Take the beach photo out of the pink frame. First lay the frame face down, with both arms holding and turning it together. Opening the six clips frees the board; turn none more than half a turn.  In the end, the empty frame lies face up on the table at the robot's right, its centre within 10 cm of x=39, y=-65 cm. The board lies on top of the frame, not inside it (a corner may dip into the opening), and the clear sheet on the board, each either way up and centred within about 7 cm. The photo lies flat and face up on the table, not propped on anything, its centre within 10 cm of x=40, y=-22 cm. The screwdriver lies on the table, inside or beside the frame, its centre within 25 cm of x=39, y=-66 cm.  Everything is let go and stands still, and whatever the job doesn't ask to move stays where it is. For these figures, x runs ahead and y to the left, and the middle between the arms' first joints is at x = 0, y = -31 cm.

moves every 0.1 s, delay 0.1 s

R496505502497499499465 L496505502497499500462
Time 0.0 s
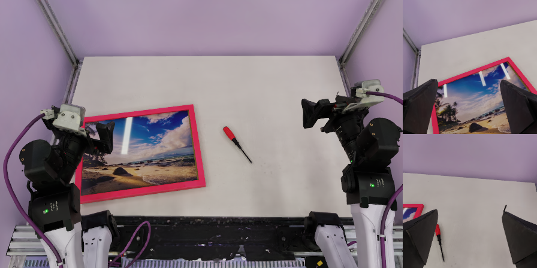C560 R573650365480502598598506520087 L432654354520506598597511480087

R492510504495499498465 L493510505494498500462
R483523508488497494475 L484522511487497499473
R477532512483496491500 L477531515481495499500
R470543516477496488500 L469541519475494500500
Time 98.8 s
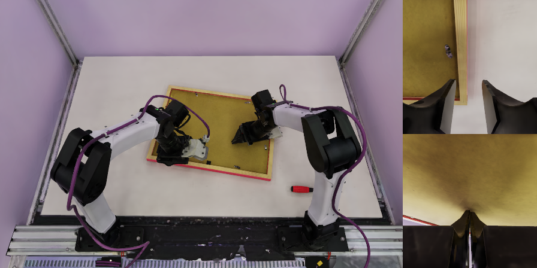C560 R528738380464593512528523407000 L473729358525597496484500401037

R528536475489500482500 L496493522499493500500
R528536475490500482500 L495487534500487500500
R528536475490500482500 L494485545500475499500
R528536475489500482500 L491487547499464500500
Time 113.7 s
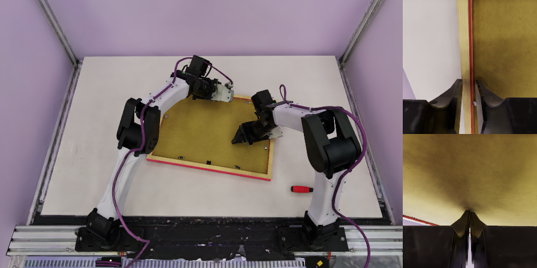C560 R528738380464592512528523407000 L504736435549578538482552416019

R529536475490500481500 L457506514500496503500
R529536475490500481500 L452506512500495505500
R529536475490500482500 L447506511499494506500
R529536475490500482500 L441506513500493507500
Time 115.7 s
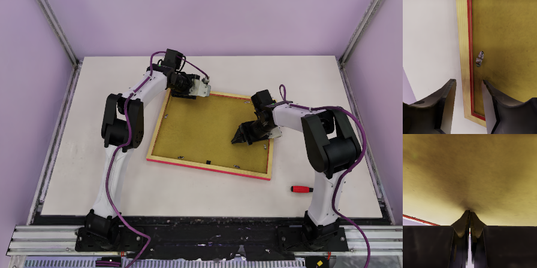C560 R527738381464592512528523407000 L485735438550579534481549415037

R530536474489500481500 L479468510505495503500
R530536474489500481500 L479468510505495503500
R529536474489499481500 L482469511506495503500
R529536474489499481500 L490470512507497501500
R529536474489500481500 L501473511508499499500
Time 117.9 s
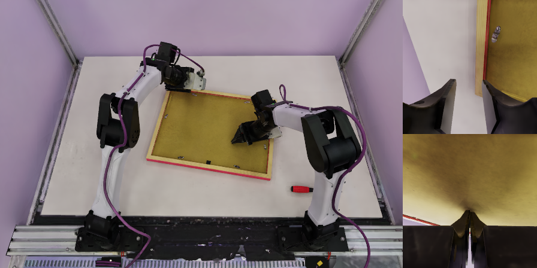C560 R527738381464592512528523407000 L479727441545580540484551416037

R530536474489500481500
R526532476489499481500 L497497496499499499500
R523528479489499481500 L494494494499498499500
R517518485489500481500 L489492488496490498517
R511508491490500481500 L484489483494483497517
R509496496492498482500 L479484480490470494512
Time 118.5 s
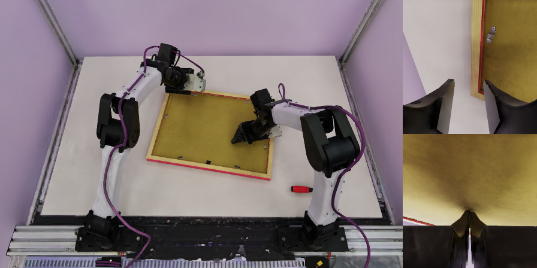C560 R527738381468594509529519406000 L477731438543582537488546412053

R507484500494496484500 L477473483490460493500
R518477505497489485540 L477470485488451492500
R527472511501481486540 L477476481485446492500
R544477516505469483540 L478483477482444491500
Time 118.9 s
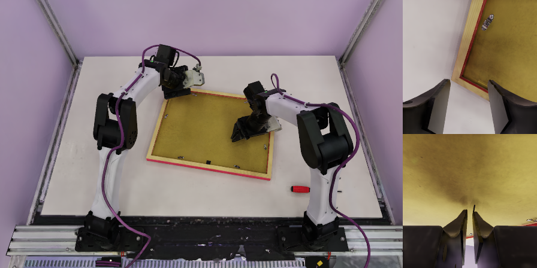C560 R528732383477597505537514408038 L472729434533585542524535410053

R559484519507460480517 L479484477482443491500
R570489523509452477512 L478486477481442491500
R574489525510447476505 L477493475480441492500
R571489525510445476500 L476503473478443493500
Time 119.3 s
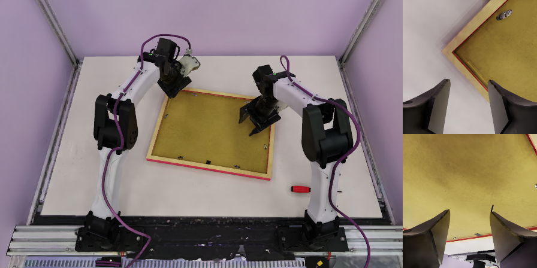C560 R540729391487599508563515424054 L469723430522588543564521426053

R568488525510445477500 L476513469475445493500
R558491520508452479500 L477516471477453495500
R549493517507459482500 L476514475481459496500
R535497512504471486500 L479512481486470499500
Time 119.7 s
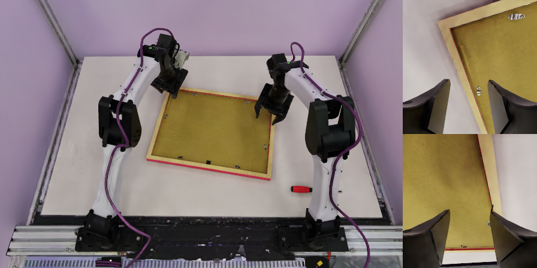C560 R557727399497599515592509461054 L467725425512593534591503459053

R524500512504480489500 L484510487490480500500
R516502512503488492500 L488510494494488501500
R512503512504493494500 L490512496496492502500
R511503511504496495500 L490513498497494502500
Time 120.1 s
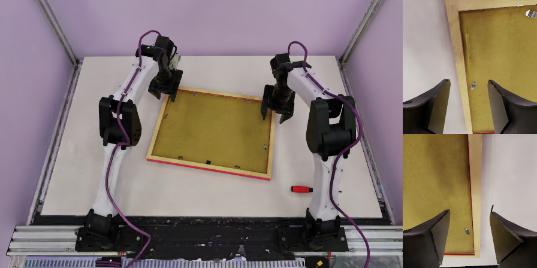C560 R562730400500599515598503480054 L465728422509596528597498476053

R510504511504497495500 L489513499498495502500
R510507509503498495500 L490517500498496502500
R511511507501499495500 L490520501497496503500
R511514505500499495500 L490521502498496503500
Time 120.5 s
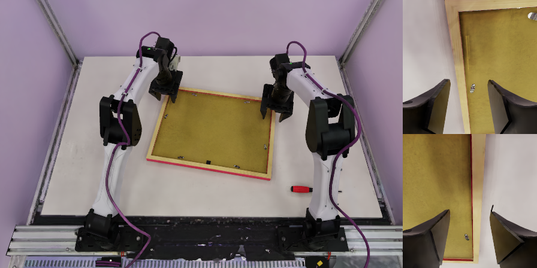C560 R562731402500598518598504481054 L465729422508596528597498477053

R511514504500499495500 L490521502498496503500
R511513504501499496500 L490517503499497502500
R511512504501499496500 L490516503499497502500
R511510505501499496500 L490518501499497502500
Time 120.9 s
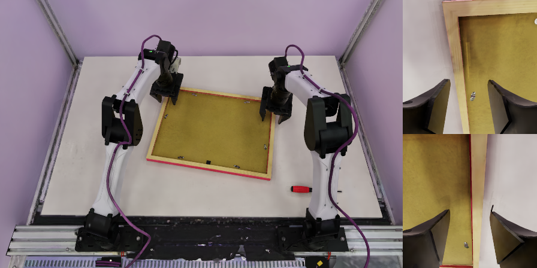C560 R562735402500599517598503481054 L465733424508596528597498478053

R510509505501499496500 L489520499498497502500
R509507503501498496500 L489516499498497502500
R509505502501498496500 L489511500498497502500
R509503502501498496500 L489508501499497502500
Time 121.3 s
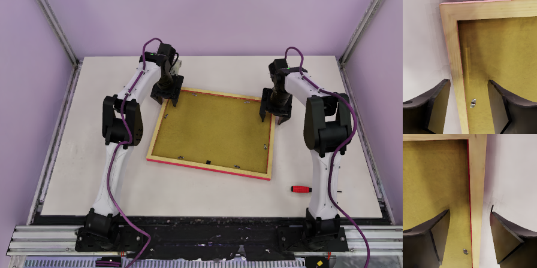C560 R563737403500598517598503481054 L465737424508596527597498478053

R509503502501499496500 L489507500499497502500
R509503502501499496500 L489505500499497502500
R509503502501499495500 L489504500499497502500
R509503502501499495500 L490504499499497502500
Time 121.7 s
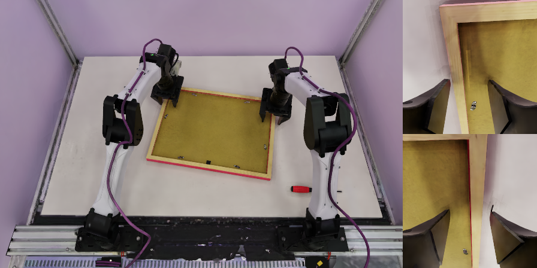C560 R563737403500598517598503481054 L465737424508596527598498478053

R509503501501499496500 L492504498499498502500
R509503502501499496500 L496504497
R509503501501499496500 L498503497
R509503501501500496500 L498503497
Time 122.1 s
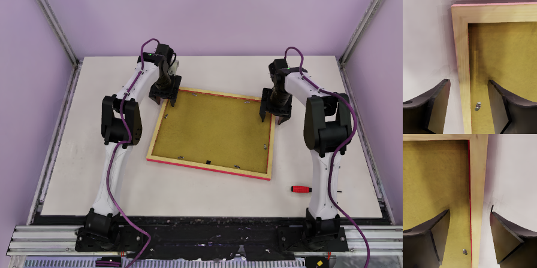C560 R563737403500598518598503481054 L463738424507596527598499480053

R509503501500500496460 L496503498499500501460
R509503501500500496460 L493503498499500501460
R510503500500500495460 L493503498499500502460
R505501499499500497482 L498504496498501501483
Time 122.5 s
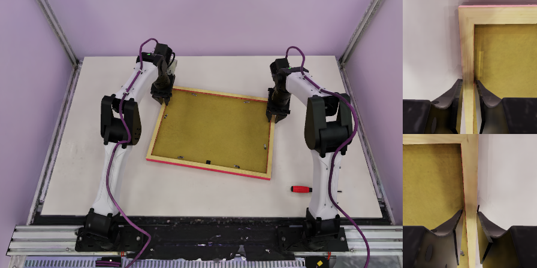C560 R565737404501598519598502481014 L461738425506596528598499482014

R504501498499500497487 L501504495498502501486
R502501498499499497487 L500504495498502501486
R503501497499499497487 L500504496498502501486
R503501496498499497490 L500504496
R503495497499499496490 L500497499500501501490
R503489497500499495490 L500490502503501500490
R503478501504499495490 L499477506507501500490
R502466505507499494490 L498465510512500499490
R501449512514499493490 L496446514518499498490
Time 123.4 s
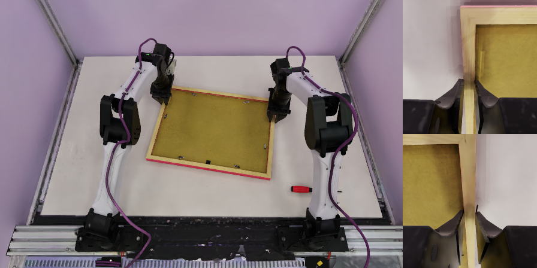C560 R565737404502598519598502482014 L461738425506596529598499482014

R499432518520499493490 L495427518524499497490
R498414521528499493490 L492408517530498497490
R497403523533499493490 L490394515535497496490
R495401517535499494490 L488389506537497496490
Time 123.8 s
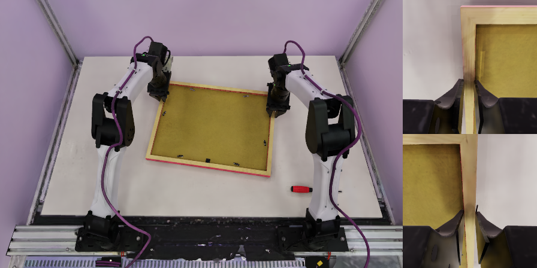C560 R563728406505595529599499484014 L460729425507592539599499484014

R494402512535498494490 L486391498536497497490
R494406507536499494490 L486397492536497497490
R494407505536499494490 L487401489535497497490
R494405506538500495490 L487402490537497497490
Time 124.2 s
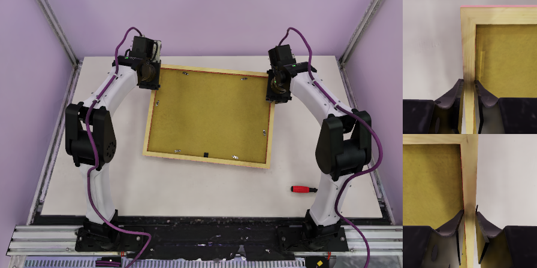C560 R559705406506583556599500490014 L454705420507576564599500489014

R494401509540500495490 L487399491539497497490
R495400507543501496490 L487400489542497497490
R495399504545502497490 L487401485543497498490
R498405495545503498490 L488408478543497498490
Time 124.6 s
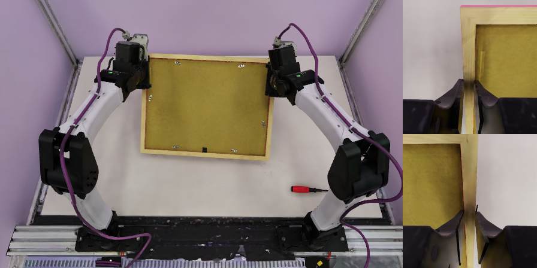C560 R555690405505567574600499493014 L450689414506560580600500493014

R500409489545504499490 L489413473543496499490
R503416482545504500490 L490420467543496500490
R505419477544504500490 L490424463543496501490
R507420473545505501490 L489428460543495501490
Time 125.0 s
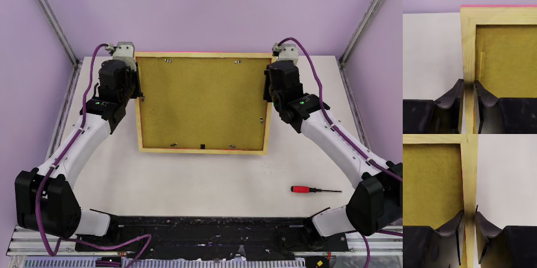C560 R551677396503540592600498498014 L446677401503533594600499497014

R507420470545505502490 L488428458543495501490
R506425467544505503490 L490433456542495502490
R506430465541504504490 L491438455541496501490
R505443468535503505490 L493449459536497501490
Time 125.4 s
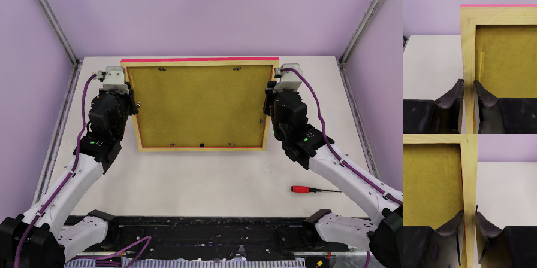C560 R549671386500512599600497500014 L444670387501506600600499499014

R504454471530502506490 L496459464532498500490
R504467480524501506490 L498469474526499500490
R504476486519501507490 L500476482522500500490
R504480492516501507490 L500480489519500500490
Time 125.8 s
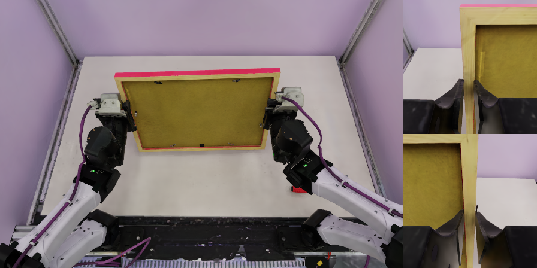C560 R549672379498498600600497502014 L443672378499491600600498500014

R504482494514501507490 L500482493517501500490
R504485496513501506490 L499484495516501501490
R503488498511501506490 L500487496514501501490
R502490499510502505490 L501489498512500502490
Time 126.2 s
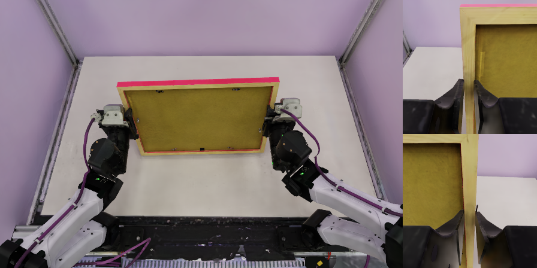C560 R549678377498496600600497502014 L444678377500488599600498499014

R502490500508502504490 L500492498509500502490
R502491500506502502490 L500497499506500502490
R502492500505502501490 L500500498504500502490
R502490500504502500490 L501500499
